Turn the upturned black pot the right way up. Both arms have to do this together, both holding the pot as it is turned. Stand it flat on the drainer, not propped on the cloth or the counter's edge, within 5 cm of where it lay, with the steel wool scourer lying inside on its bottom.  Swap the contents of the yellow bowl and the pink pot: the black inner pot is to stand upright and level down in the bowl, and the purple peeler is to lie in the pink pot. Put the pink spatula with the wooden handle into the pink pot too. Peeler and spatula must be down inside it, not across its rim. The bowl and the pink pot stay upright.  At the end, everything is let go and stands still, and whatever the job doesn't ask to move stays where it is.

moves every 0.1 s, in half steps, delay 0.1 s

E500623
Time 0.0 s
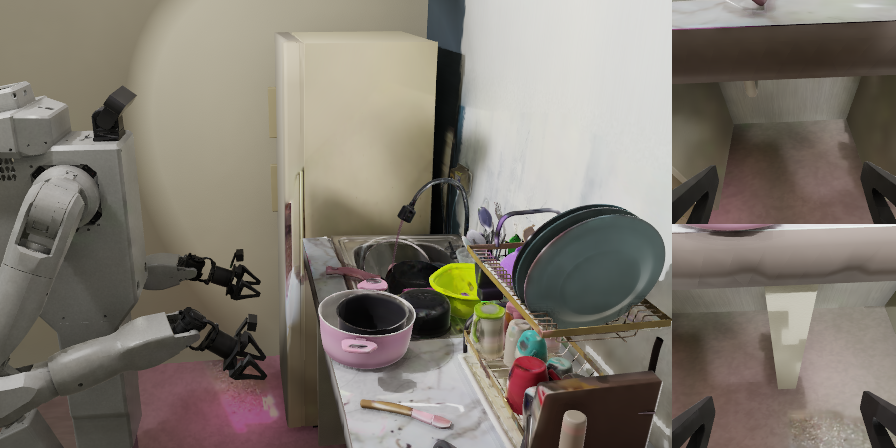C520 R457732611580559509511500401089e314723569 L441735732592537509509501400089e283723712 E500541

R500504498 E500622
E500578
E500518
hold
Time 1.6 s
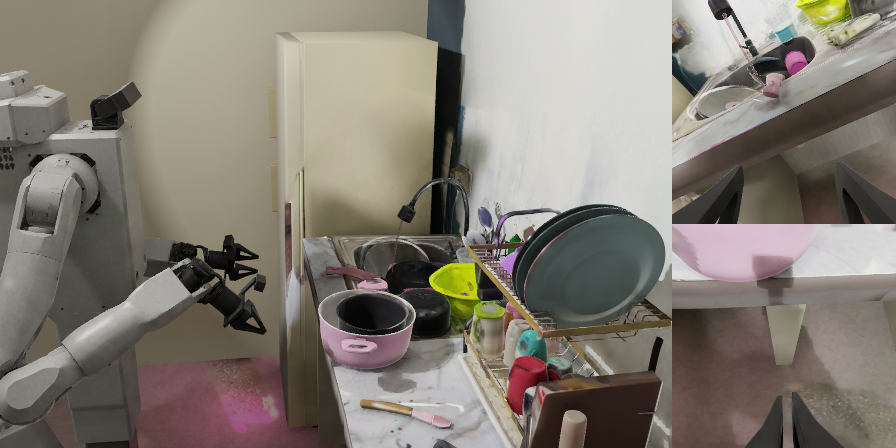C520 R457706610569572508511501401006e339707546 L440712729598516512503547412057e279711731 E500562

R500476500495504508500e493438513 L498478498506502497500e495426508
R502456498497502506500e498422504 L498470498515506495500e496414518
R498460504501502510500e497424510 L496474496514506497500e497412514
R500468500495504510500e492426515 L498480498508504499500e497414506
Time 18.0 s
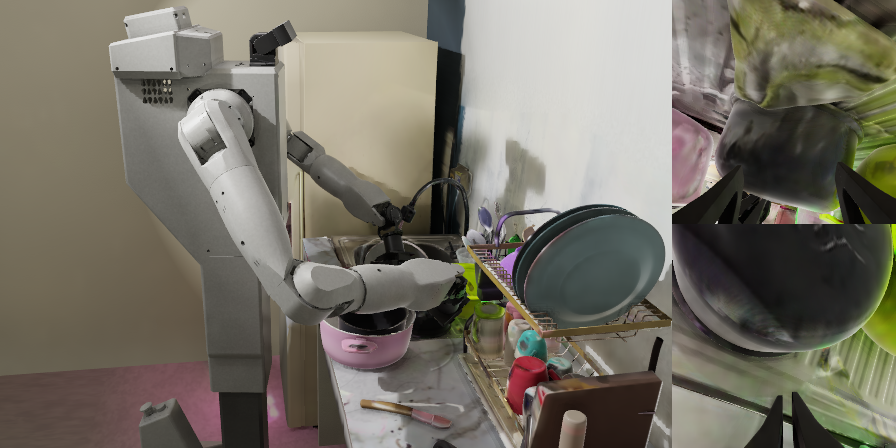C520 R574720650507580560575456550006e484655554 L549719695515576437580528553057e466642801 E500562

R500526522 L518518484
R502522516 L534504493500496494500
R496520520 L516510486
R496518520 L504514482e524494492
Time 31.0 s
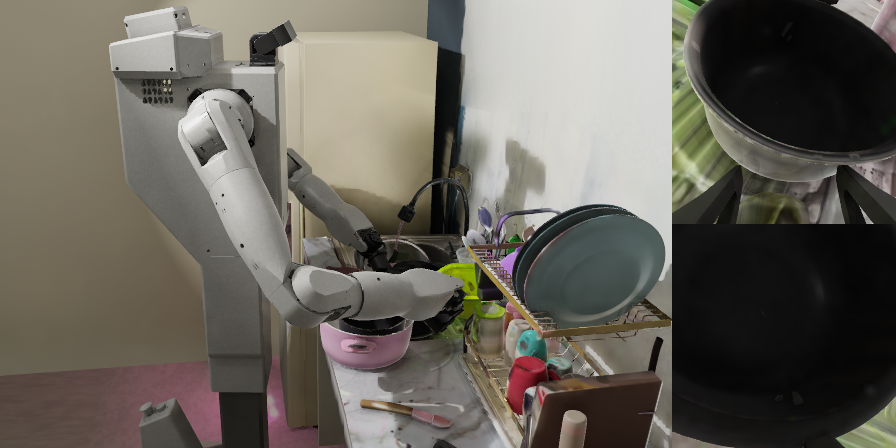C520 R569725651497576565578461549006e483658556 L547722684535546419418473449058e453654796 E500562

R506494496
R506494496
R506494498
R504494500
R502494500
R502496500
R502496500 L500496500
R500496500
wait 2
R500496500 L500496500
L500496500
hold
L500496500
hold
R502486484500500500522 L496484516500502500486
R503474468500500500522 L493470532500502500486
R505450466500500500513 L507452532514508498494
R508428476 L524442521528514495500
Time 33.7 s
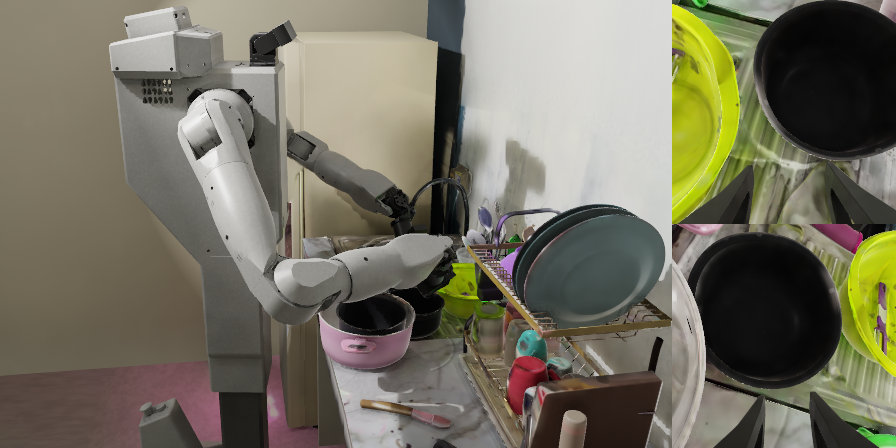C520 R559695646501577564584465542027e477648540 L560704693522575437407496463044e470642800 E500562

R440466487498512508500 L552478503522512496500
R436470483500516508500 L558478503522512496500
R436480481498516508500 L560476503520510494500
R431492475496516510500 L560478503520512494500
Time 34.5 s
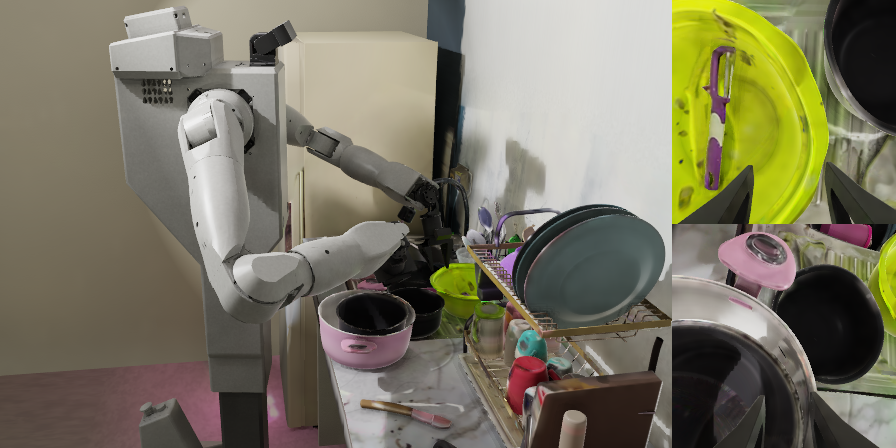C520 R537687640506579562594474524027e460640526 L577703696516590459403508479044e490637792 E500562

R429504469496516510500 L562486503522512494500
R429506469496516510500 L558488499520512494500
R427502472498518510500e439458467 L554492499520512494500
R429504469498516510500e443454469 L548496497520512496500
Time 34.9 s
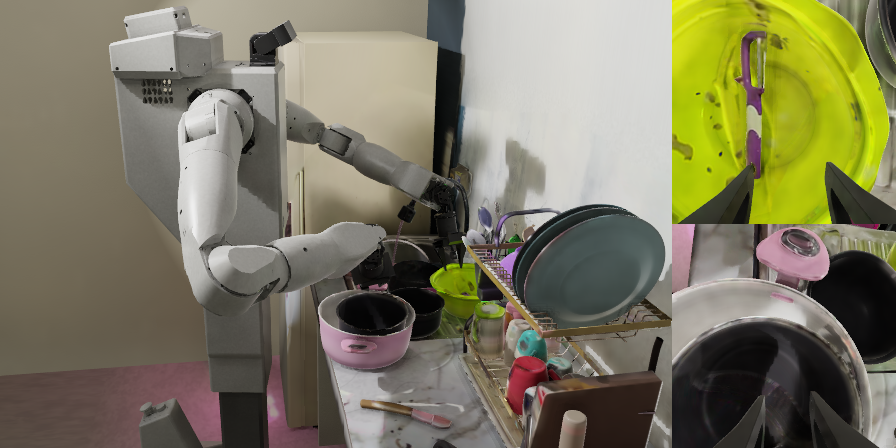C520 R523687634509580560597480511027e449632518 L589704699516595474401514491044e501633785 E500562

R423512472498518510500 L546508495514508496500
R417516470496518512500 L548518493510506496500
R433514475496514512500 L534520497506504498500
R448522485498510508500 L522538496
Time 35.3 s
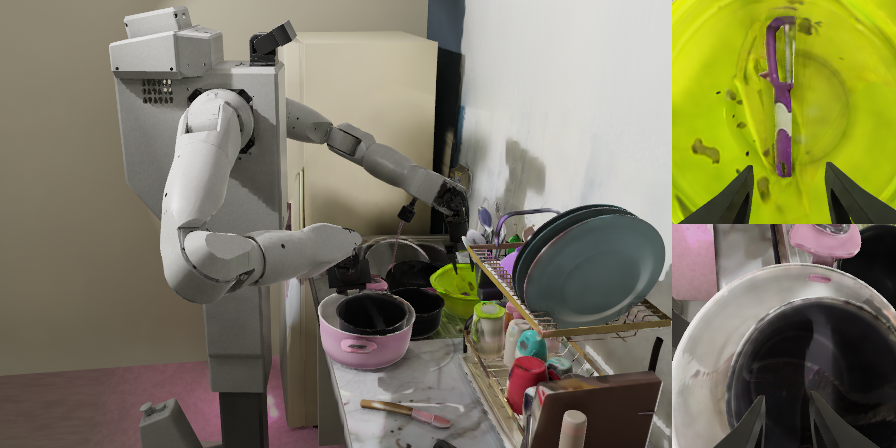C520 R510689629512581558599486499027e439623513 L597708699517597482401517498044e507632779 E500562

R458528491498510504500 L518552490
R468520497500506504500 L510540496
R480524504 L496544490
R496528510 L498542488
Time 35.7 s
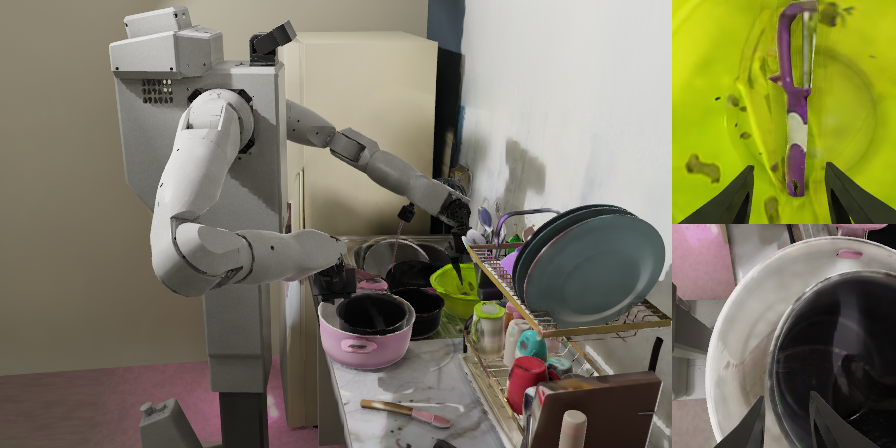C520 R503694627513582556599489493027e435619511 L600716699517597483402517498044e509635774 E500562

R502528516 L504542492
R500518514 L502526492
R502512512 L502520492
R502514510 L504518492
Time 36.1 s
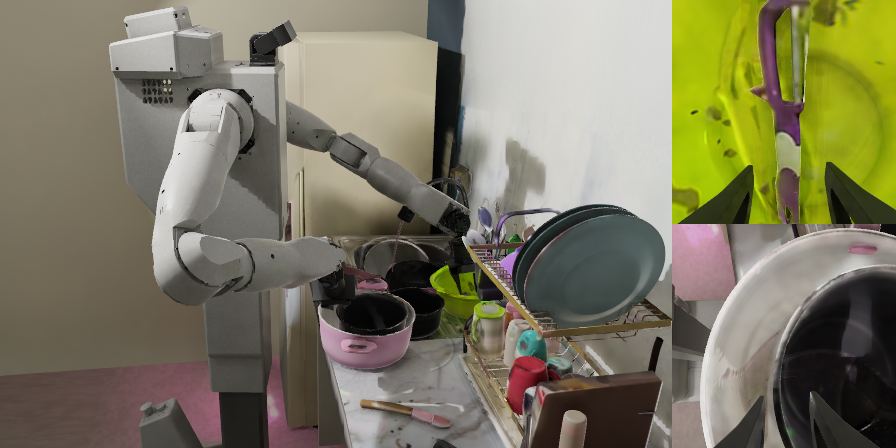C520 R503699629513581557599489493027e435624513 L600723698517597483401517499044e509638771 E500562

R504516508 L504518494
R500508510 L500512494
R500506508 L500510494
R500510506 L502510494
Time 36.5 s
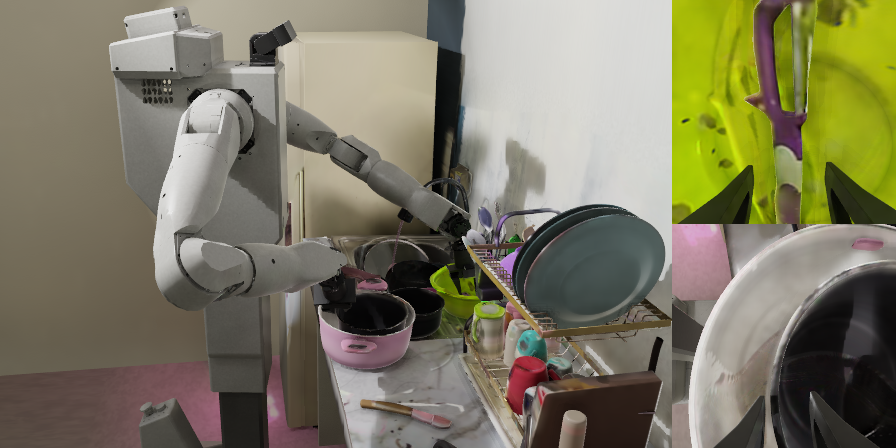C520 R503702630513581556599489493027e435627514 L601726697517597483401517498044e509639769 E500562

R500512508 L504512494
R500510510 L502514492
R500508508 L500510494
R500502506 L498504494
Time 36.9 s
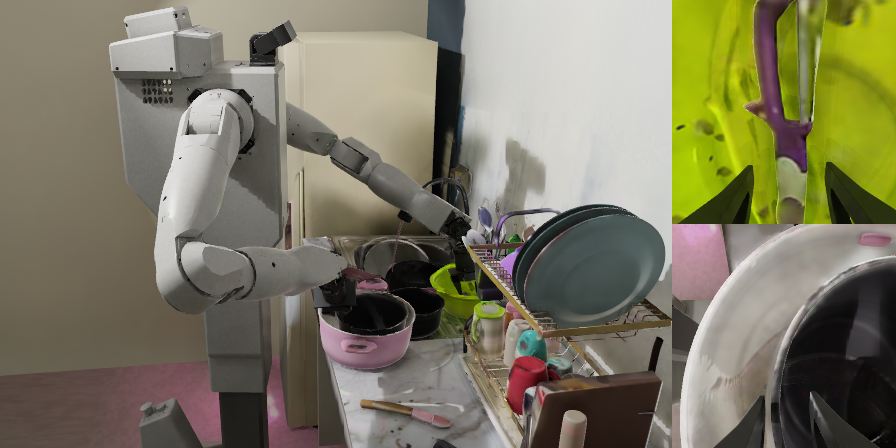C520 R503704630513582556599489493027e435629515 L602729697517597483401517498044e510640767 E500562

R500498504
R500496504
R500496502
R500496502
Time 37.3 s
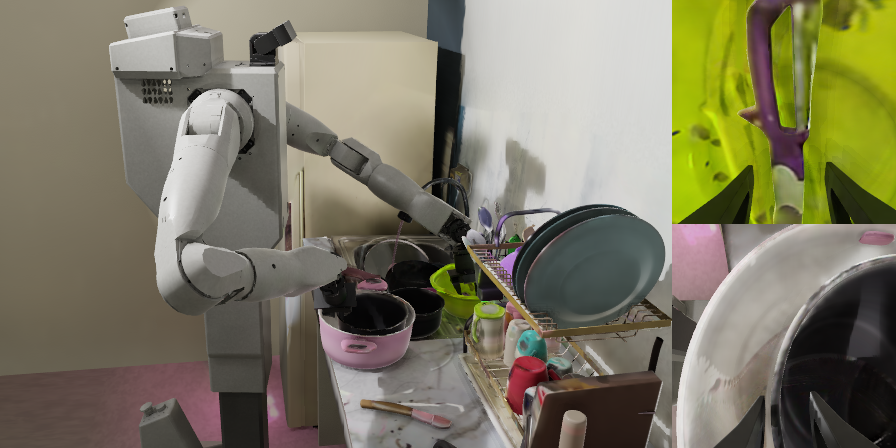C520 R503705631513581556599489493027e435629516 L601730696517597483401517499044e510641767 E500562

R500496502
R500496502
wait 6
R500498502500500500473 L500496500500500500460
R500498500498500500473 L502496500500500500460
R500498500498500500486 L500496500500500500470
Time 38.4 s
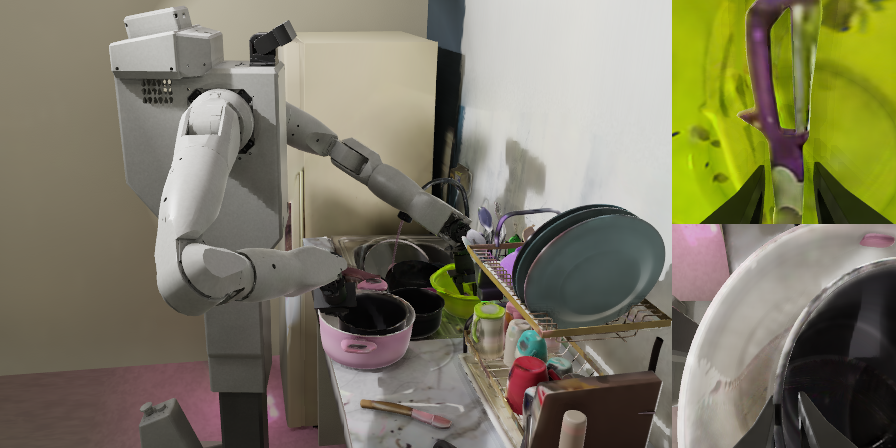C520 R503705631512581557599489493011e435630516 L601730696517597483401517499024e510641767 E500562

R502496498500500500493 L500496500500500500482
R502496498500500500493 L500496500500500500482
R502498498500500500493 L500496500500500500483
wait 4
R500482500 L500484510
R500466500 L500472518
R498448500 L500462520
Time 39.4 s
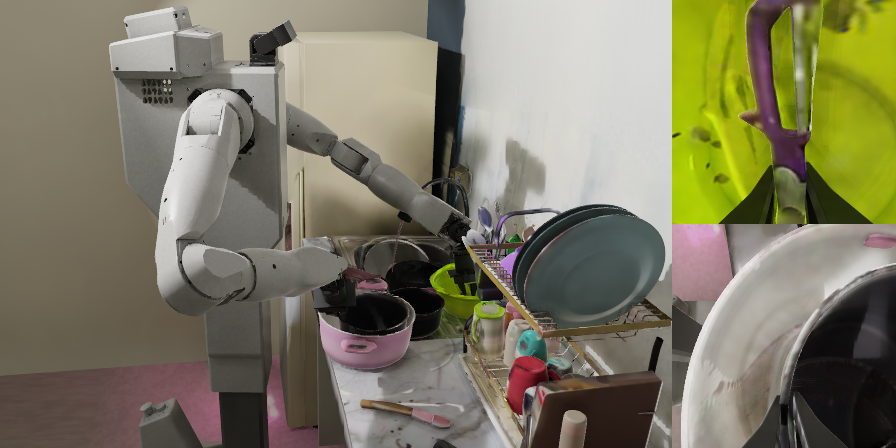C520 R503705631511582556599491493008e435629516 L601729696517597482401517499018e510640767 E500562

R502432504 L506454522
R506412506 L506430516
R504402504 L506408508
R502396504 L510394504
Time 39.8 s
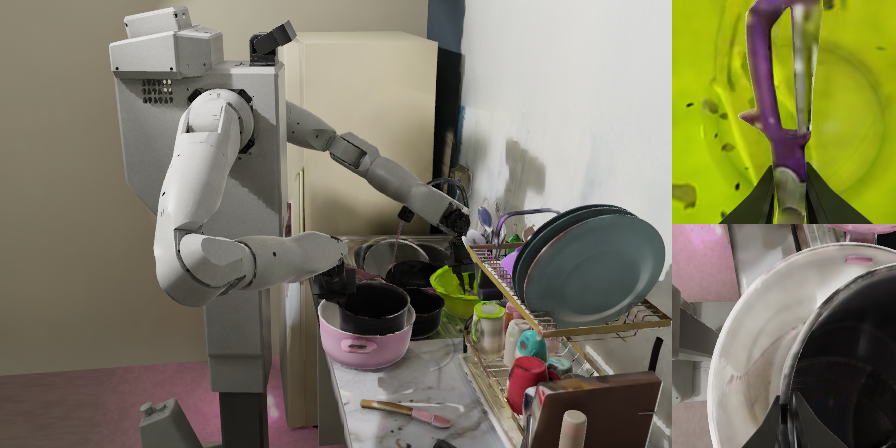C520 R503693630511582556599492493008e436623513 L600721700516597483401516499018e509636772 E500562

R500396504 L512394506
R500398504 L508398506
R498400504 L504402504
R500436504 L506436502e500480512
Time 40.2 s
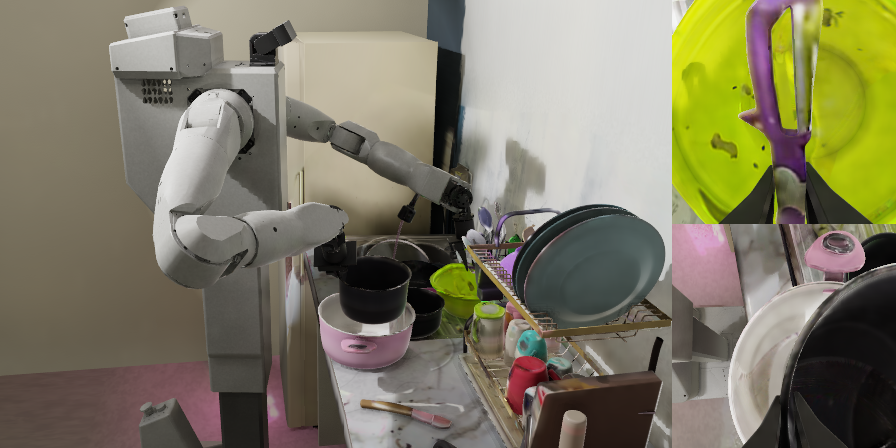C520 R503675630511582556599492493008e438615510 L601703701516597483401516499018e510629778 E500562

R500472504 L506468500e498496502
R498490504 L500494502
R496492506 L490510502
R498490506 L492506500
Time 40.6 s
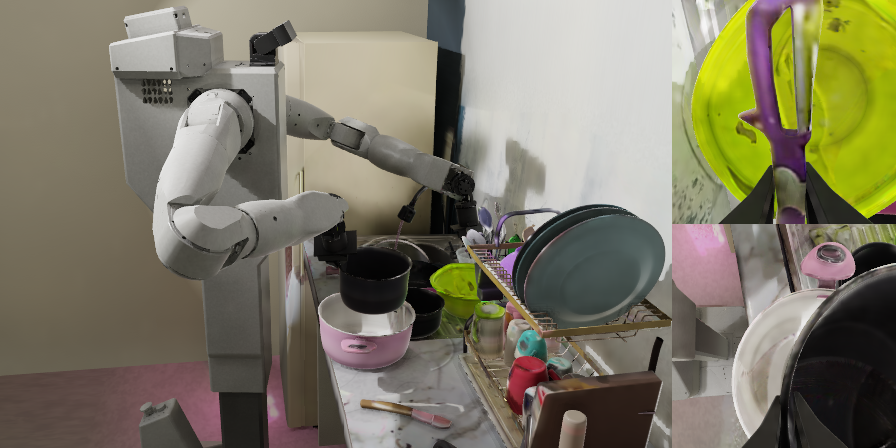C520 R503670630511582556599491493008e439611509 L603696701518597482402518499018e510627779 E500562

R500490506
R500492504 L500496500
R500494502 L500494500
R500494502 L500496498
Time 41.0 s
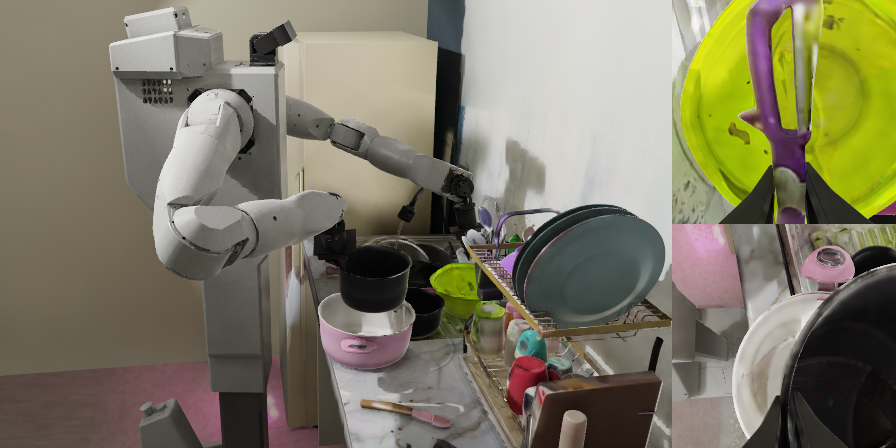C520 R503670631511582556599491493008e439612509 L602697701517597483402517499018e510627779 E500562

R500496500 L500496498
L500496498
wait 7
R522496520 L472494509500502500490
R545496539500498500493 L446492519500504500490
R563494559502496500493e563616555 L431492528500506500490
R553490549e555582543 L453498529
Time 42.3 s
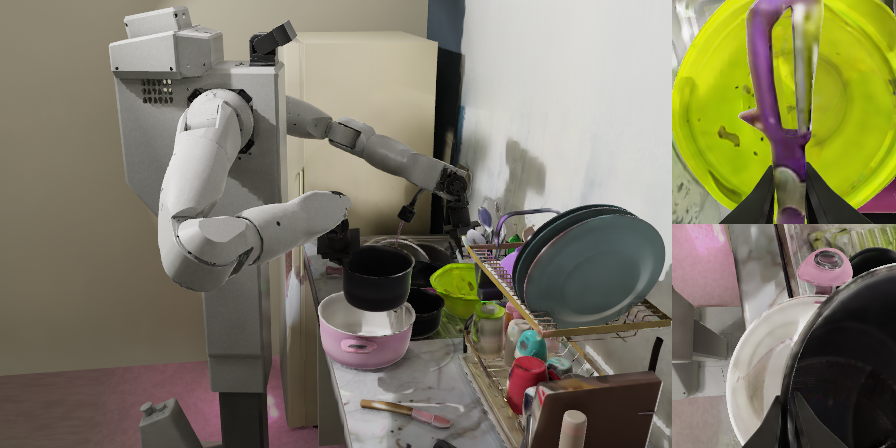C520 R506670633510583555599491494008e442619512 L595696701517597482402517502018e507627783 E500562

R557488549e563570544 L455496527502504500490
R561488550502498498493 L445492523
R565490552502496500493 L430490520500508500490
R547490541 L450498521
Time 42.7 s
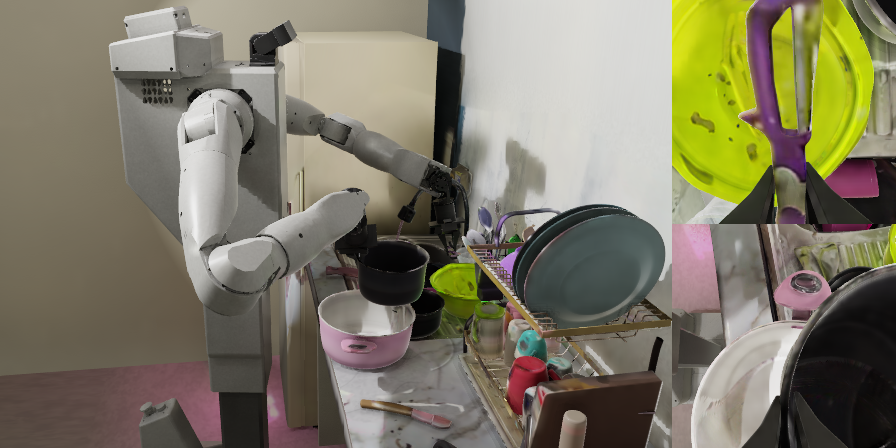C520 R515670641509582556600492496008e452633520 L587694705517597482402518504018e501625790 E500562

R545488539 L455498527500504502490
R549494541498498500493 L445494525500504500490
R559494553500496500493e577522548 L428492522500508500490
R549486541e559508535 L448496519
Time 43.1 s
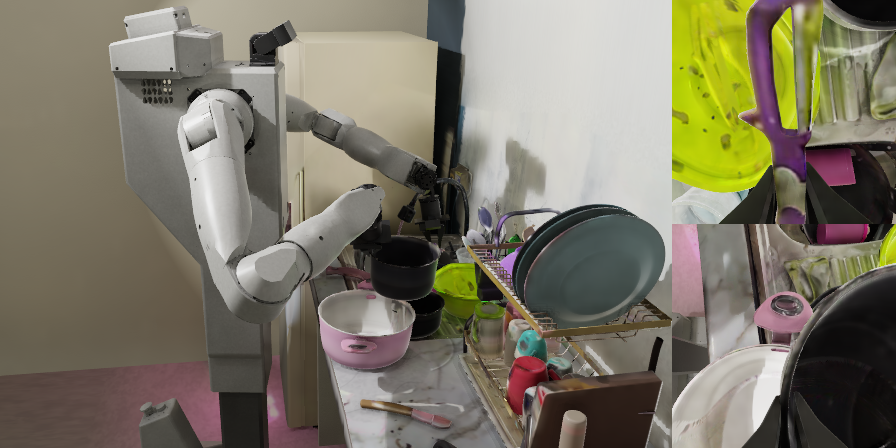C520 R525671650507583556600493499008e464641528 L574693709515597481402517508018e493623798 E500562

R549484537 L453496523500504500490e461496527
R551492541500498500493 L445494525500504500490e453492531
R557496553500496502493 L426496522500508502490
R543490541 L446500521
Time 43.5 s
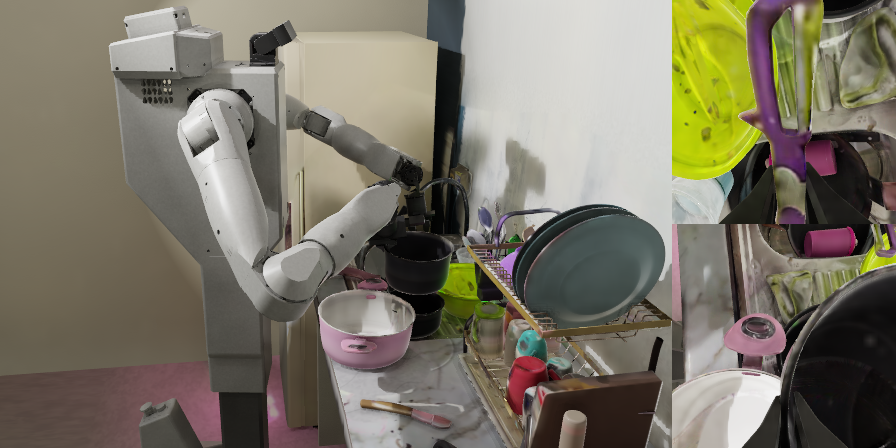C520 R535671658506582556600492500008e475644536 L564692713515597480402518511018e485621804 E500562

R543484539 L451496523500504500490
R549492543500496500493e559490539 L444494523500504500490
R559496551e569490549 L428492521500506500490
R547486539500498500493 L450496519
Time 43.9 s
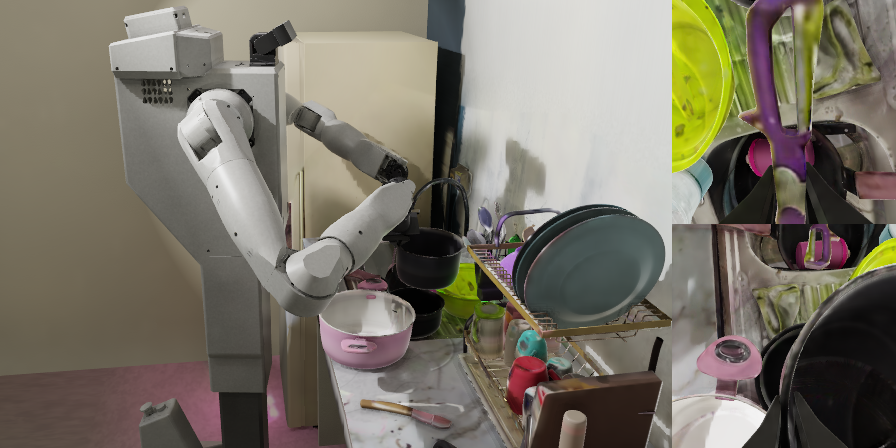C520 R544671666504582557600493502008e485645544 L553691717515597480403518515018e477618810 E500562

R547482539500496498493 L450494521500504502490
R547492545 L442494521500506500490
R557494553500496502493 L428492522500508500490
R543488541 L446496521
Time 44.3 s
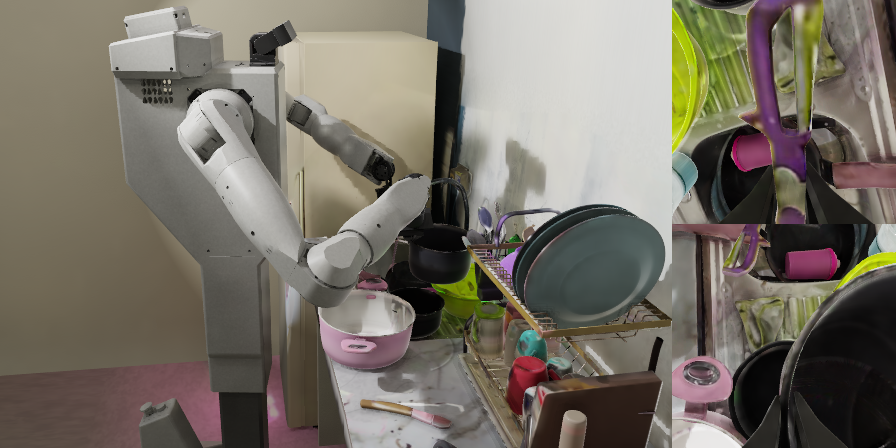C520 R551671672503582556600493504007e494644551 L545690720514597480403518517018e471614814 E500562

R541486541 L478498512
R545490547502496500493 L498498504
R559494553500496500493e555478555
R543490539e543476537
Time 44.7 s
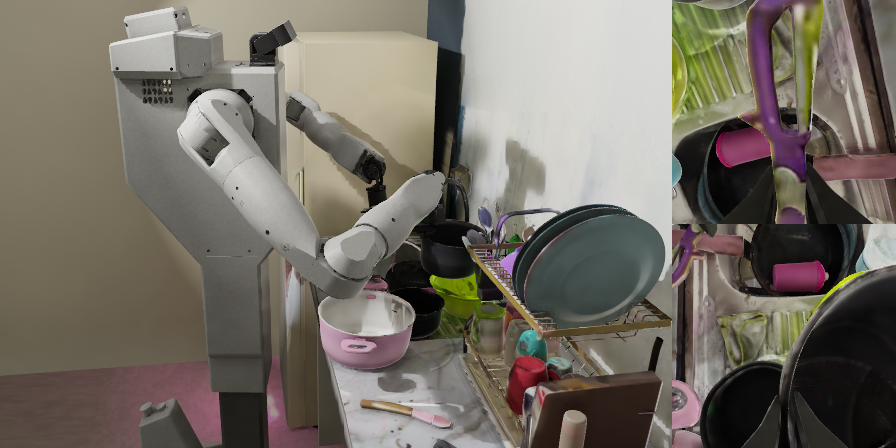C520 R562671681502582557600493506007e503644561 L537690723513597480403517519018e465611817 E500562

R541490539500496500493
R549498545502496500493
R559512549500496502493
R535504539
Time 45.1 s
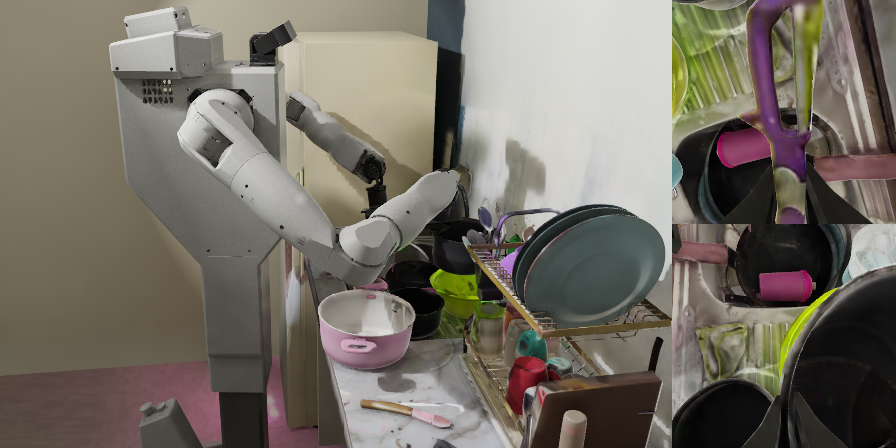C520 R572672689501582557599493508008e510641569 L537690723513597480403517519018e465611817 E500562

R525516533
R527536529
R528548523
R512558516
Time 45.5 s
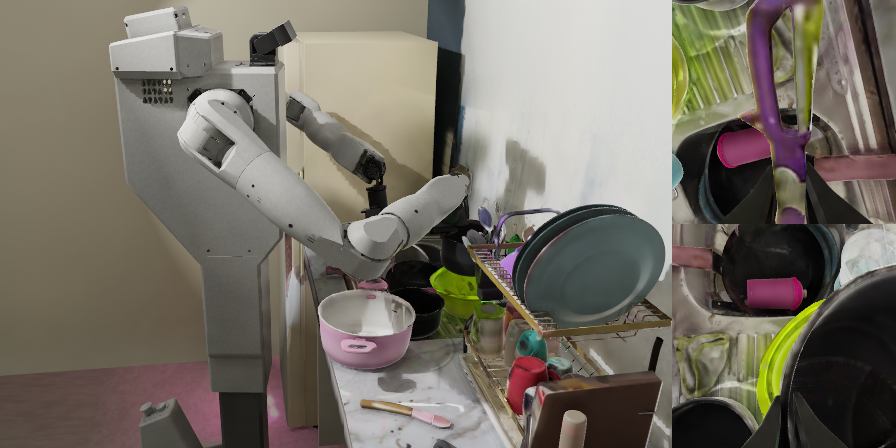C520 R578678695500582557599493510008e513642577 L537690723513597480403517519018e465611817 E500562

R500562512
R498558506
R496564502
R498562502
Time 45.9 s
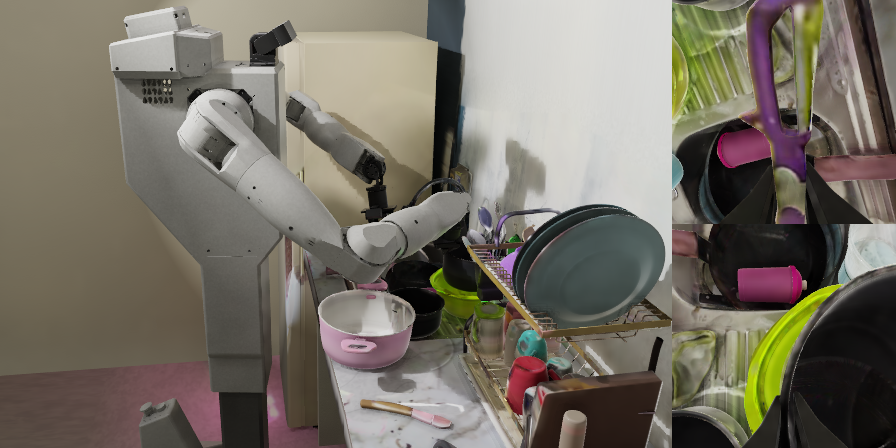C520 R580690696500582557599493510008e512646581 L537690723513597480403517519018e465611817 E500562

R500556504
R496548504
R496538506
R498520504
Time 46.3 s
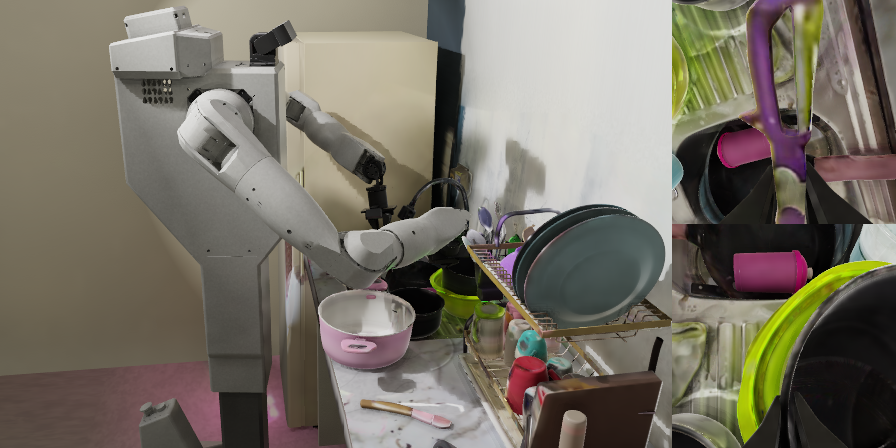C520 R580701696500582557599494510008e509650583 L537690723513597480403517519018e465611817 E500562

R498516504
R498516504
R500518504
R496512504
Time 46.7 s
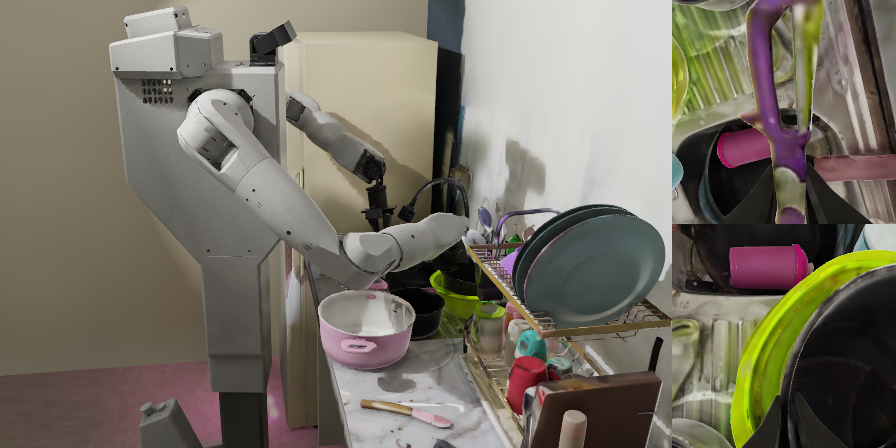C520 R580705696500582557599493510008e508651584 L537690723513597480403517519018e465611817 E500562

R496508504
R498508504
R500512504
R498514502
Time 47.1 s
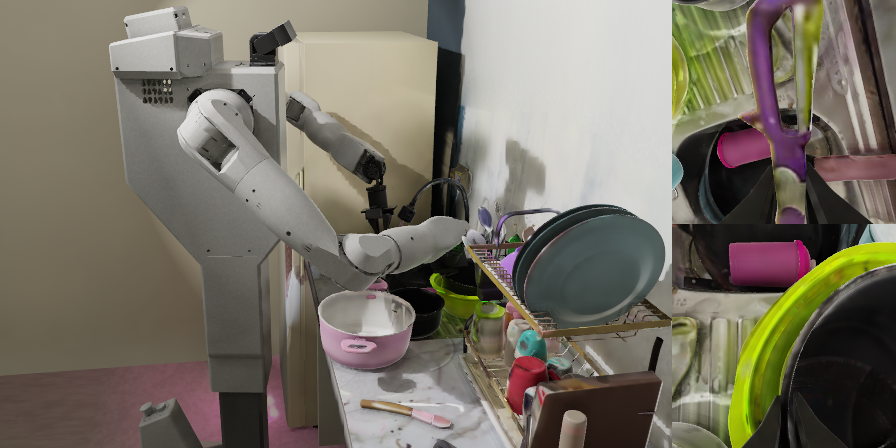C520 R580708696500582557599493510008e508652584 L537690723513597480403517519018e465611817 E500562

R498512502
R496508502
R494504502
R494504502
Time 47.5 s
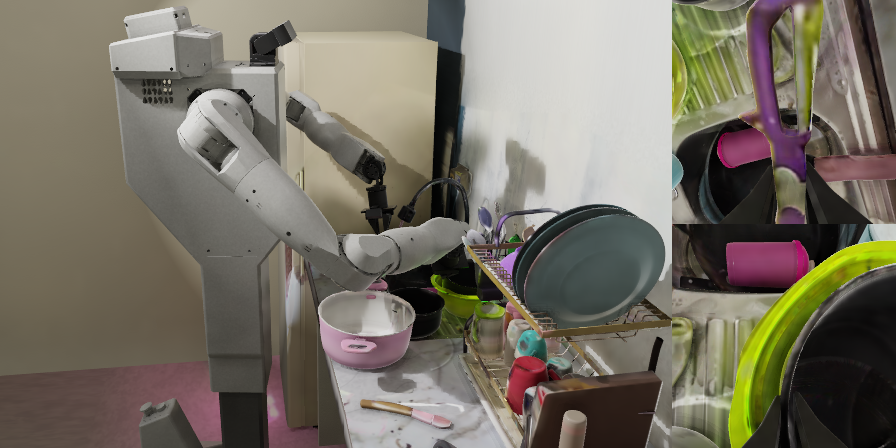C520 R580709697500582558599493510008e508652585 L537690723513597480403517519018e465611817 E500562

R494506500
R496504500
R494502500
R496500500
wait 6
R500498500500498500540
R500498500500498500540
R500496500500500500540
R500496498500500500519
R502496498500500500506
